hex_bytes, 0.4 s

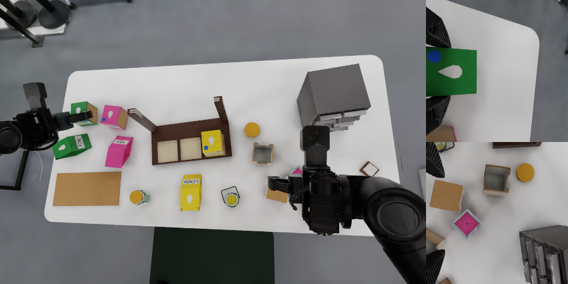R 116 693 69, 1 97 25, 100 0 -4, 95. L -615 813 330, -4 87 50, 100 0 9, 62. Camera 861, -15 96 24, 99 15 0

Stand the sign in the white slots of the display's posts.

8008008008008008000008078078087FD8087F92BE
